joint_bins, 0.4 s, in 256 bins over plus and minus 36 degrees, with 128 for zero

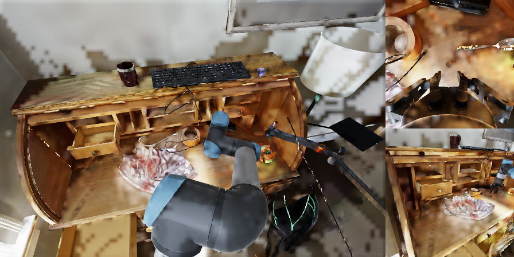R joints -210 -48 78 -130 -88 -10, 730 -260 234, 16 -5 -99, -34 -94 -1, 45. Camera 177 -14 1054, 66 -14 -74, -22 -98 -1

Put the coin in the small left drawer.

129 136 121 126 127 129 151
